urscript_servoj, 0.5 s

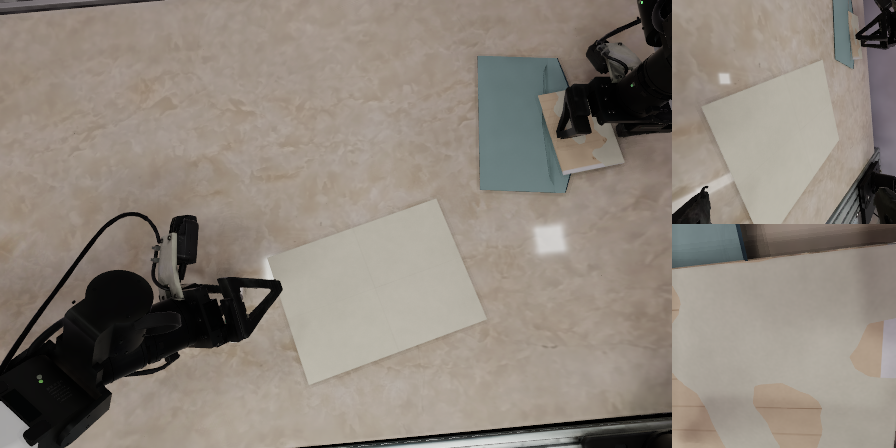R joints -3 136 113 -69 -10 -4, 452 -396 21, -4 17 -99, 0 -99 -17, 94. L joints -42 82 35 11 18 -56, 245 103 107, 35 -74 -57, -10 -63 77, 93. Camera 156 -6 752, 25 0 -97, -9 -100 -2
servoj([-0.0567, 2.3811, 1.9798, -1.2023, -0.1778, -0.0666]) # right
rq_move(2) # right
servoj([-0.7363, 1.4299, 0.6043, 0.1850, 0.3138, -0.9847]) # left
rq_move(7) # left

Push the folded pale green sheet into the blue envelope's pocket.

servoj([-0.0817, 2.2921, 1.8238, -1.0560, -0.2516, 0.0460]) # right
rq_move(0) # right
rq_move(6) # left
